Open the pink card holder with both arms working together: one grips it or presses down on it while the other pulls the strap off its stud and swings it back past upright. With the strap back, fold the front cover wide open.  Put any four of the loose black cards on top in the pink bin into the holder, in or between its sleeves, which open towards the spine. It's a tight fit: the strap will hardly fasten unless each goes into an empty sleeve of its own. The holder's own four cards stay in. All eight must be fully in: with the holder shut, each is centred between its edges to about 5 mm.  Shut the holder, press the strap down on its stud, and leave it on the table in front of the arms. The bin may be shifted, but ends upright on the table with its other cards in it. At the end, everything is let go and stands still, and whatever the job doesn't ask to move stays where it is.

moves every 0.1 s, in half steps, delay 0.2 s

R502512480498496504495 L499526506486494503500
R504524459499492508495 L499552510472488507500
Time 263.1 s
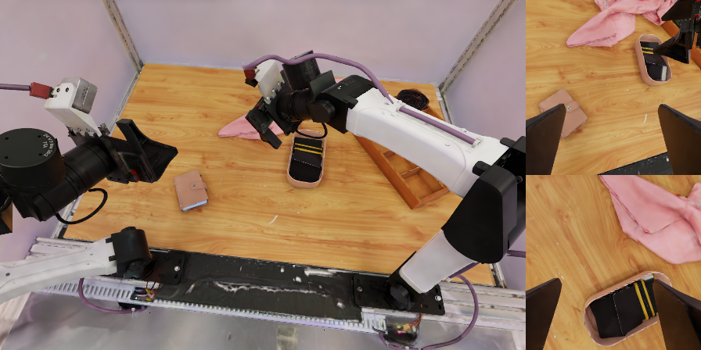C559 R500629365447568551555481581089 L447599325541528587589468468089

R507532441499486512490 L499578516459484512500
R500510438504484520493 L507592511453488512500
R489488445509482527490 L513594507449490509500
R481482447511480531494 L512590505450490507500
R479490444509480529491 L509586505452486504500
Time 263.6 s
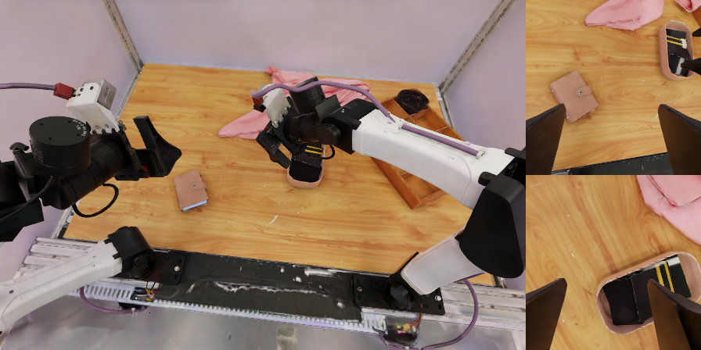C559 R505641354446571544552487584077 L446611329527549583595471486089

R479500442507478530494 L505586506452484506500
R478500440507478528490 L501586506452482506500
R478500440507478530494 L499584508452480506500
R478498440507478530490 L499584508454478506500
R478498440507478530494 L499582508454478506500
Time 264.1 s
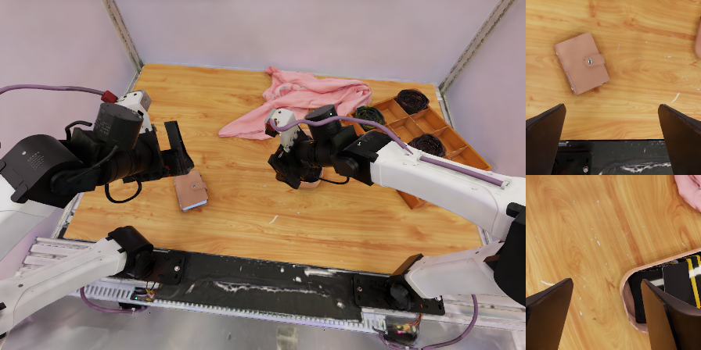C559 R507647342436566538545492589063 L447628332514574565597477505089

R478498440507480530490 L499580508456478506500
R478500438505480530494 L497578510456476506500
R476488458504484526495 L497554506470482503500
R476486462504484524494 L499544506476484500500
R475484468504486524494 L499538508480486500500
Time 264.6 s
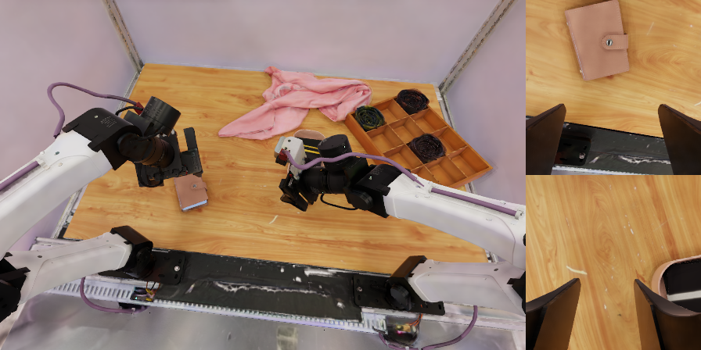C559 R509654329427561532537497593052 L447644334499592539597491523089

R480492462504486522500 L499542510478484500500
R481490470504488520500 L499532510484488499500
R480484476504488520494 L501524508488488499500
R480482480504490518494 L501518508492490499500
R482484478504490518500 L499520508490490501500
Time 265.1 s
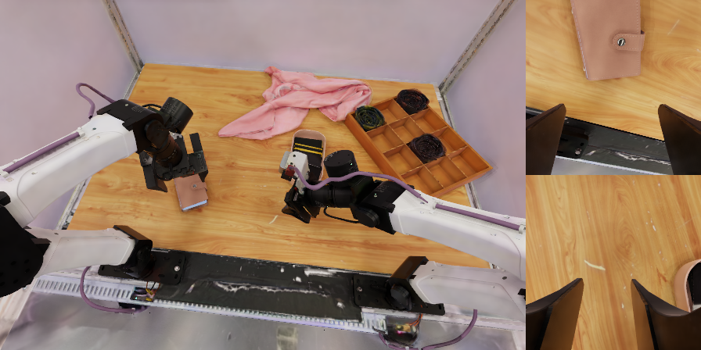C559 R508656324422556528533498594045 L447651335495596526596497529089

R484486477503490516500 L499520508490490501500
R482486478501490516500 L499516508492490499500
R482484480501490516500 L499512510492490499500
R482484480501490516500 L499510510492490499500
R484484481503490514500 L499508510494490499500
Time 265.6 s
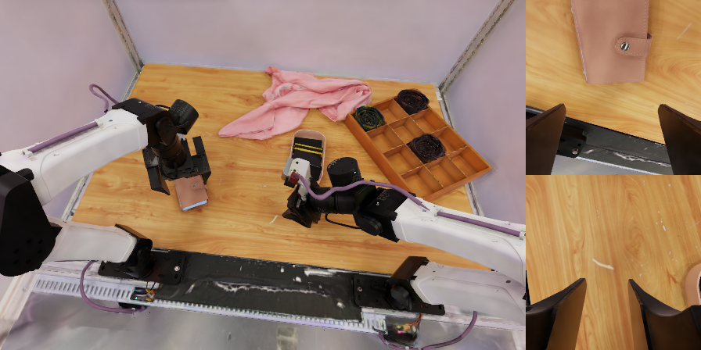C559 R508658321420554526531500595041 L447656336492598518594502533089

R483482486503492514500 L501498510500492498500
R483480491503492512500 L501490512504494496500
R483478493503494512500 L501488510504494496500
R484480495503494510500 L501488510504496498500
R484480495503494510500 L501488510504496498500
